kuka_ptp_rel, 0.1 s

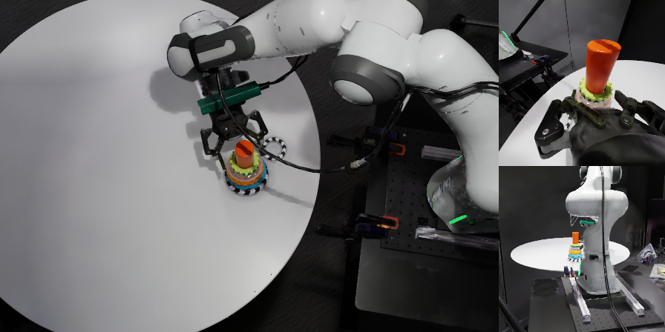R joints -20 50 2 -93 35 90 26, 496 3 90, -44 77 -47, 87 49 -2, 88. Camera 413 429 1489, 5 -29 -96, -99 -15 0

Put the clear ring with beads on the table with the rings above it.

PTP_REL {A1 0.08, A2 -0.13, A3 0.05, A4 -0.27, A5 -0.04, A6 0.33, A7 0.11}
